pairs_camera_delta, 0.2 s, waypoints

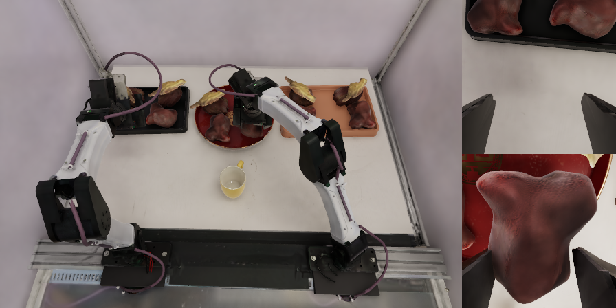R 76 -102 1041, 8 8 99, 100 3 -9, 74. L -328 -105 951, -8 -23 97, 99 -11 6, 86. Camera 939, -1 -50 -87

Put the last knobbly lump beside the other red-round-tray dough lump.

R: position x=-8 y=-3 z=-6 rotation rx=-0.4 ry=+0.3 rz=-1.4 grip=-41 | L: position x=+0 y=+0 z=+0 grip=+1
